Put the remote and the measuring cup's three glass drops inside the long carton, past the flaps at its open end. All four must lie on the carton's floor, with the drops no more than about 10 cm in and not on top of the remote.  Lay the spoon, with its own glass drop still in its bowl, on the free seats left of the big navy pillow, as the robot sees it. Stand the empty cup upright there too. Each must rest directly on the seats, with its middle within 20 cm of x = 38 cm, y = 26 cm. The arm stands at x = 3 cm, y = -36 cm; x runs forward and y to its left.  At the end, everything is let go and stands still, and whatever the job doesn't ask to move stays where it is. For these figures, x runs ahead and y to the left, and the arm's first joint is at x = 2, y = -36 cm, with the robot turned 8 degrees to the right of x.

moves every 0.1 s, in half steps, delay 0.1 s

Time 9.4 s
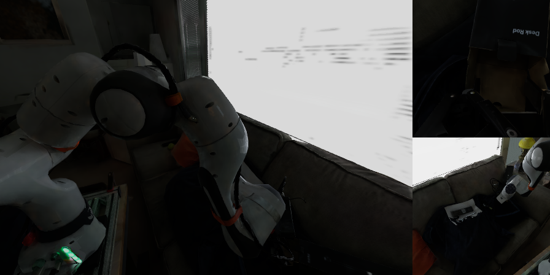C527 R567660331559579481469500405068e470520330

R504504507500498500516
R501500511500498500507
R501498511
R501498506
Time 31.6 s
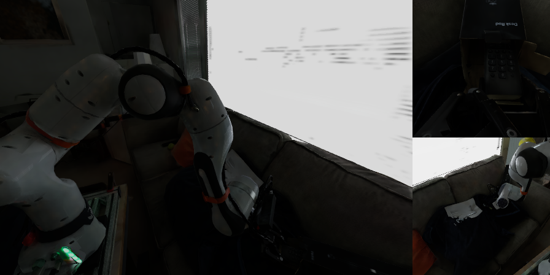C527 R567659332573558465458498409052e468521348

R486506476
R486504478
R487504480
R486504482
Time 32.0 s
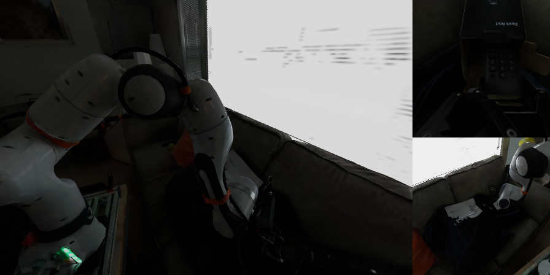C527 R567660331574558466460499409052e468521347

R486504482
R486504482
R487502484
R489502488
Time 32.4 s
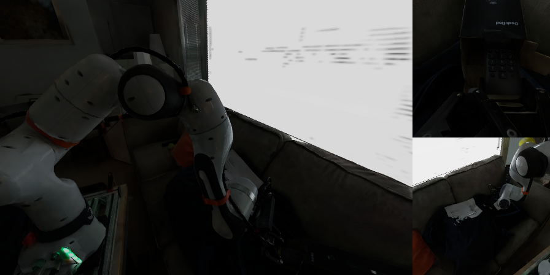C527 R566660330574557466459499409052e468521347

R493502495
R495500498
R496498502
R497496504
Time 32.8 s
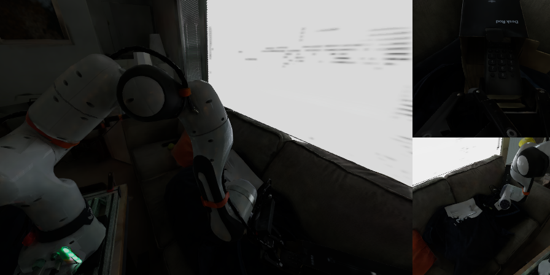C527 R565660329574557465457499409052e469521346

R498496505
R498496505
R500496504
R500496504
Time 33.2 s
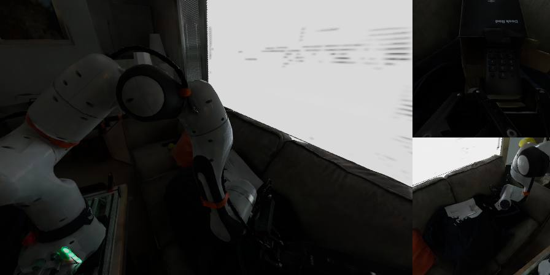C527 R565660329574557465457499410052e469520346

R502496504
R504496503
R504496503
R504498503
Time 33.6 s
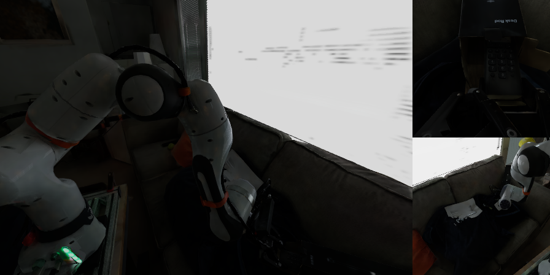C527 R565660329574558465457499410052e468520346

R504498503
R504498503
R504498503
R504498503
R504498503
hold
R503500501500498500514
R503500501500498500510
R503500501500498500510
hold
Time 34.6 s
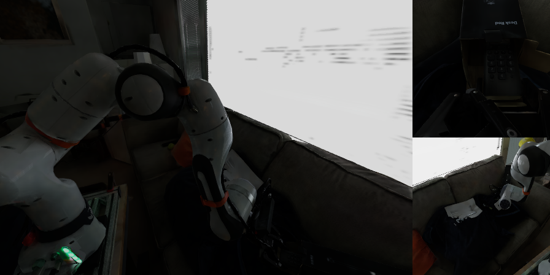C527 R565660329574557465457500409060e468520346

R500504500
R497506499
R497506499
R497506499
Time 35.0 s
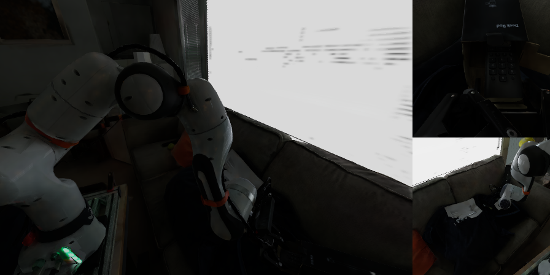C527 R565659329574557465458499409062e468519346

R497506499
R497506499
R497506499
R488502504499502498500
R479496508498504496500
R471488513496504493500
R469478518495506489500
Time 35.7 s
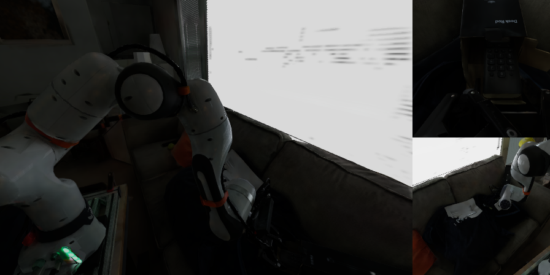C527 R564660329574558465458499409062e468519346

R470472520496506488500
R474472515497506490500
R474472511496506493500
R475474508496506493500
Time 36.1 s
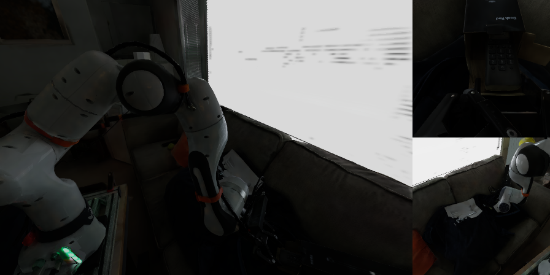C527 R561659332576554464458500409062e467518349

R477474507496508493500
R477472507495508491500
R477472507495508491500
R480472506496506493500
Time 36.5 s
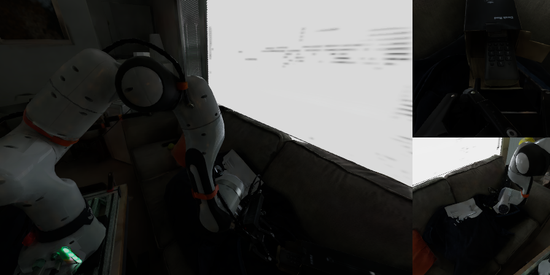C527 R558658333576553463457500410062e466517350

R486476503496506493500
R490476498497506495500
R492478497497506495500
R494480496497506495500
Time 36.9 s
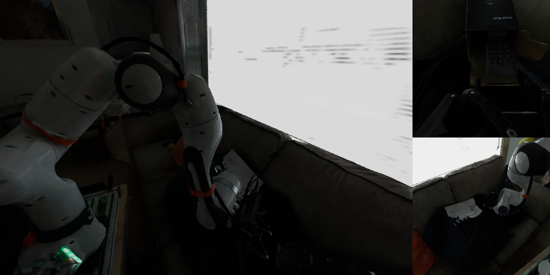C527 R557657334577552463456501410062e465516351

R495480498497506495500
R496484500496504497500
R496488502
R498494501
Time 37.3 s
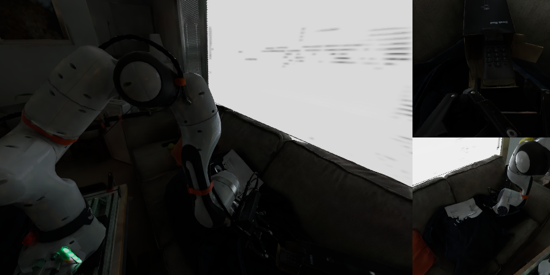C527 R556655334577550461454501411062e465515352

hold
hold
R501502497
hold
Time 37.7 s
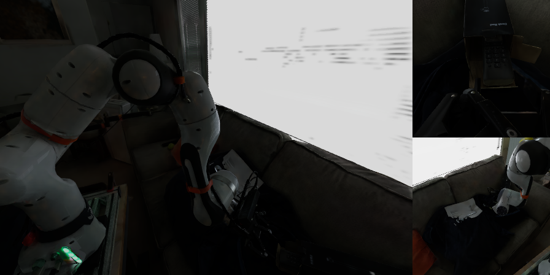C527 R556655334577550460454501411062e464514352

hold
hold
hold
hold
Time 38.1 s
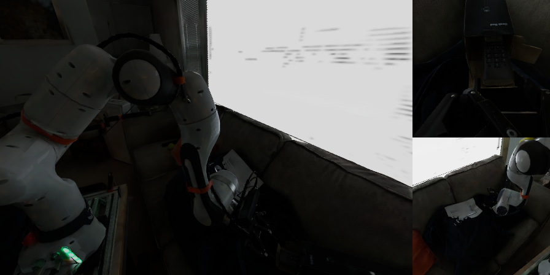C527 R556655334577550460454500411062e464514352

hold
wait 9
R503502501502500499460
R503502501502500499460
R501502502500500500460
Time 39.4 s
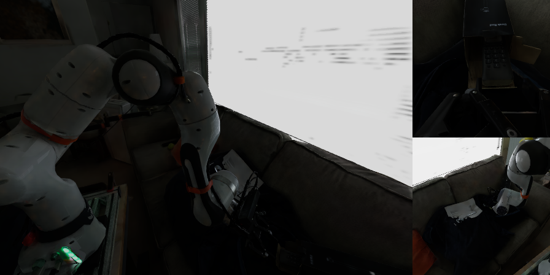C527 R556655333577550460454500411054e464514352

R501502502500500500460
R501504502500500500460
R501504502500500500468
R500504500500500500477
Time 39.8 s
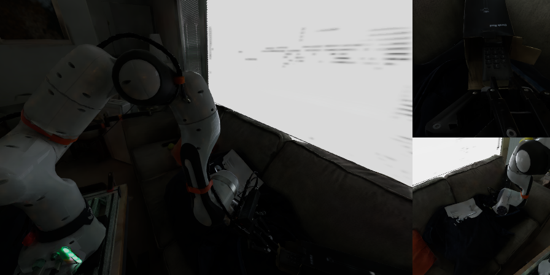C527 R556654333577550460454500411018e464514352

R498504501500500500486
R498504501500500500495
hold
hold
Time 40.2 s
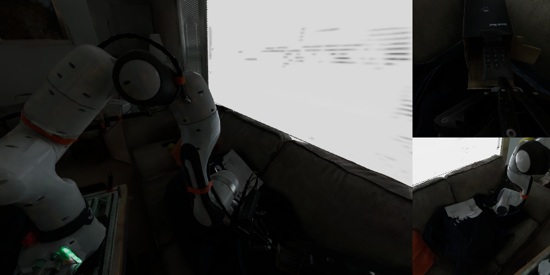C527 R556655333577550460454500411000e464514352

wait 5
R501506497
R503512492502496499500
R509516487
R515516486502494499500
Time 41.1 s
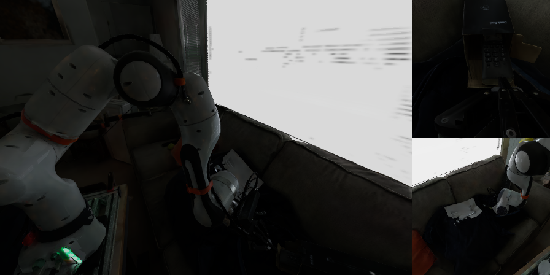C527 R556656333577550460455499411000e465515351

R523516484
R528516484
R530514485507496496500
R533514485511496495500
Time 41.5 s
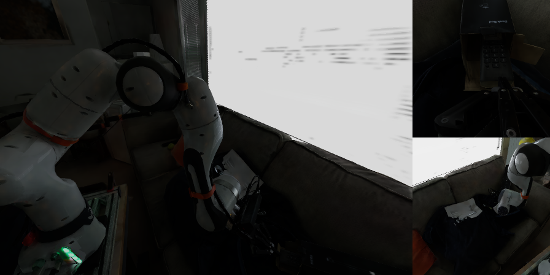C527 R558658331577549461455499411000e466517351

R536514486516496492500
R537514485517496489500
R539514484519496488500
R539516484520496487500
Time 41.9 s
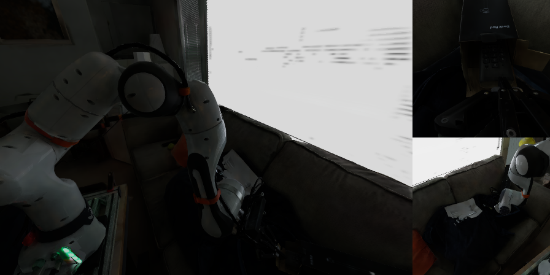C527 R563658329581547464456506410000e468520348

R538514487519496488500
R538514487517496489500
R537510490515496490500
R538508492515496490500
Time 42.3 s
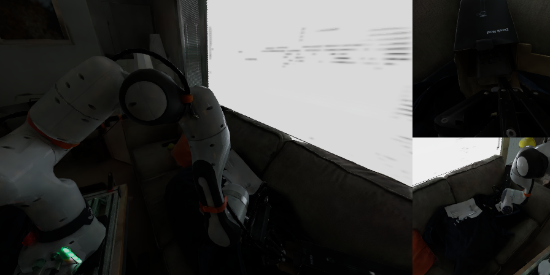C527 R567660327583546468457514411000e470522346

R537504493513496491500
R536504491510496493500
R534502492508498494500
R534502492506498495500e506520499
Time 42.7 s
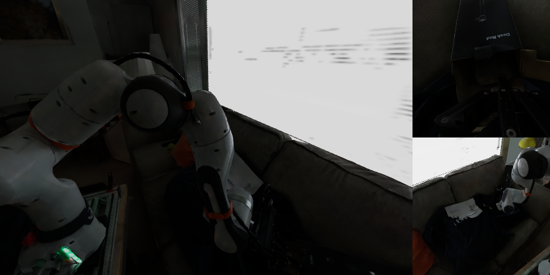C527 R572660326585544470458519411000e471525344

R533502494507496496500e505520502
R532502493505496497500
R524502494504496498500
R523500497
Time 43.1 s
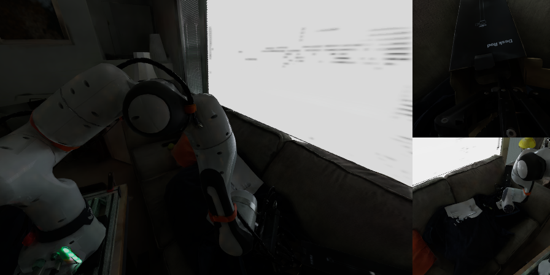C527 R575660324585543470458522412000e472527343

R523498497
R523496497
R523494497
R523494497
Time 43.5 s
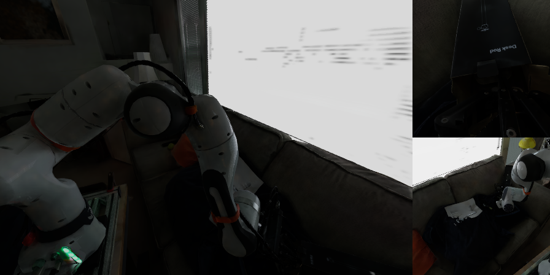C527 R578660324586542470459522412000e472528343

R517496498
R513498498e499506512
R508500498e499506512
R506500499
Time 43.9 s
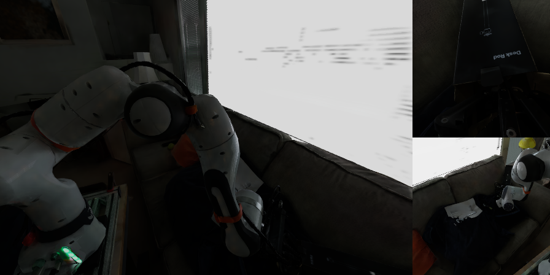C527 R580659324586542471459522412000e472528343

R504500500
R504500500
R504500500
R504500500
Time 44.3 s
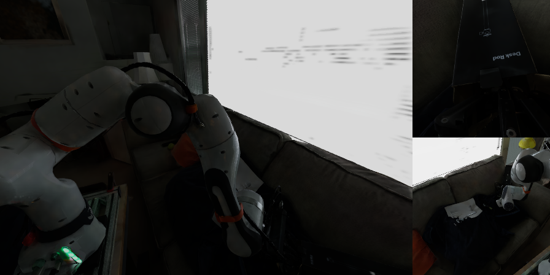C527 R580659324586543471459522412000e472529344

hold
hold
hold
hold
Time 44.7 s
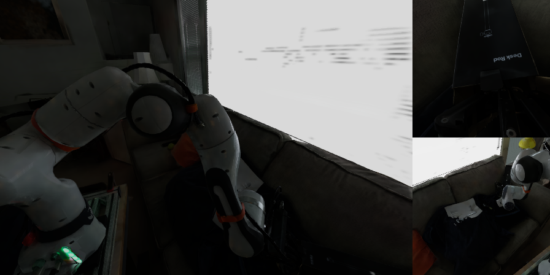C527 R581659324586543472460523411000e472529344

hold
R488498508499496507514
R479498515497492515500
R480496513496494513500
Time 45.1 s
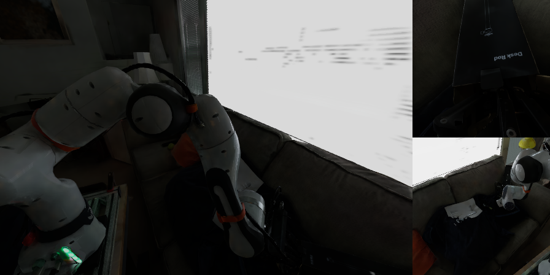C527 R581659324586544473461522411007e472529344

R472496512491490522496
R470496511487488527495
R470494511487488527500
R472492512485484532509
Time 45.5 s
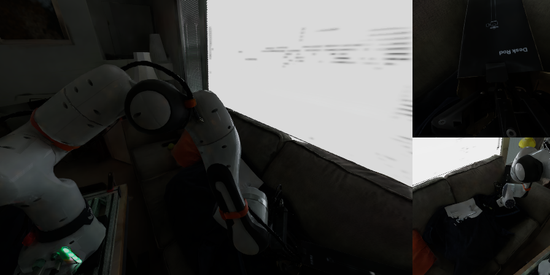C527 R578660326582551476463517409008e471527345

R474492511484480535507
R478492509482478539513
R481492507481476541508
R484492508481476541514
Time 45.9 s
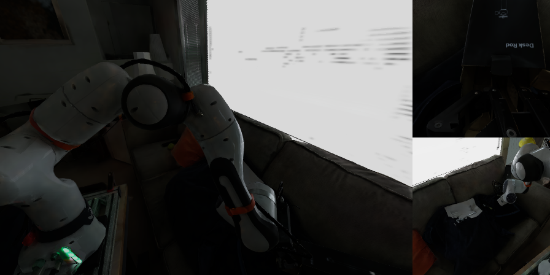C527 R575660327574564479469505405022e471526345

R488494513481476541508
R495500512486482530505
R500508513490488516500e505518506
R501514511495492507500
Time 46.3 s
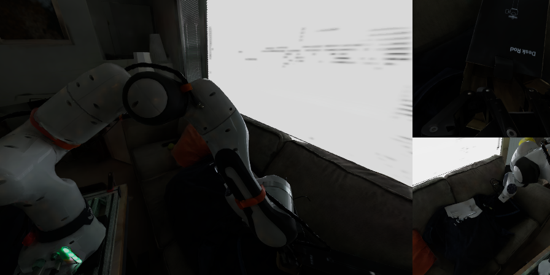C527 R573658327563575481479493403032e471526347

R498516505497496504500
R498512501
R501506502
hold
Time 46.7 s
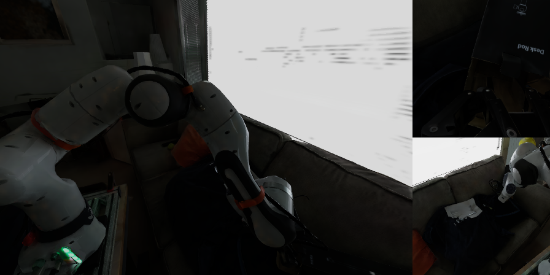C527 R573659328562576480481491402032e471528348

hold
hold
hold
hold
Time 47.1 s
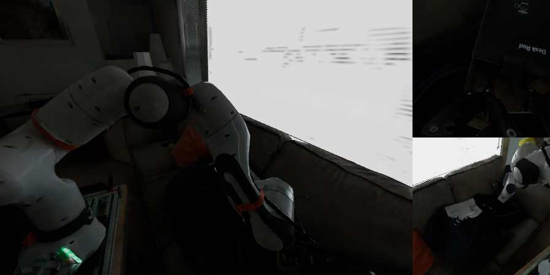C527 R573660328562576481481491402032e471528346

hold
hold
hold
hold
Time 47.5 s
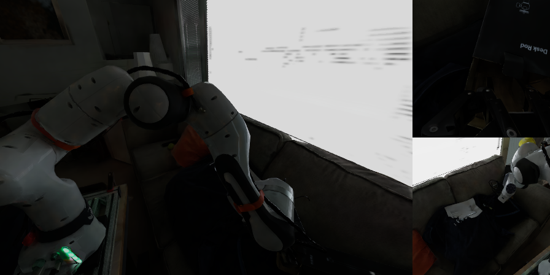C527 R573660328562576481481491402032e471528346

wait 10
R498500505500500500508
R500502509500498500508
R502502508500498500516
R501502506500500500510
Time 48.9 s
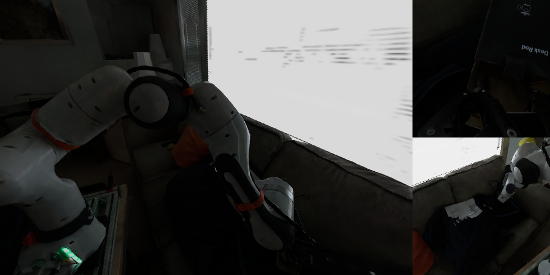C527 R573660329562576481482491402043e471528346

R501502502500500500508
hold
hold
hold
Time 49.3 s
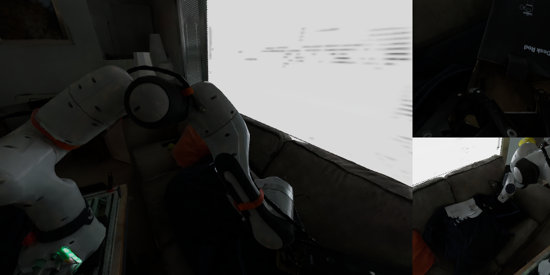C527 R573660330562576481482491402051e471528347

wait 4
R500502500500500500510
R500502500500500500510
R500502500500500500507
hold
hold
